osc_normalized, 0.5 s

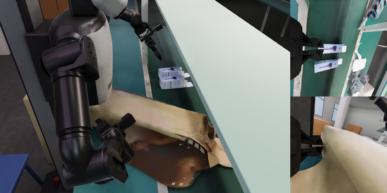R 5 27 65, -35 85 -39, 47 -20 -86, 3. L 387 602 124, 55 -15 -82, 10 -97 24, 3. Camera 181 -809 818, 6 81 -58, 100 -7 0

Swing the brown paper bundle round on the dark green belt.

[0.004, 0.081, 0.003, -0.002, 0.007, -0.036, 0.93, 0.000, 0.000, 0.000, 0.000, 0.000, 0.000, 0.93]
